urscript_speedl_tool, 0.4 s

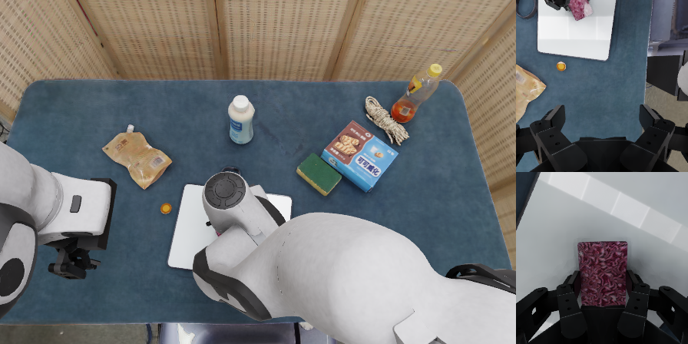R -38 832 168, 0 100 0, 43 0 -90, 52. L -257 560 103, 3 100 -1, 1 -1 -100, 85. Camera 852, 3 93 37, 100 -3 0

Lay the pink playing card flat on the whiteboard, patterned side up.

speedl(in_tool([-0.001, -0.001, 0.000, 0.00, 0.00, 0.00]), a=5) # right
rq_move(22) # right
speedl(in_tool([0.000, 0.000, 0.000, 0.00, 0.00, 0.00]), a=5) # left
rq_move(0) # left
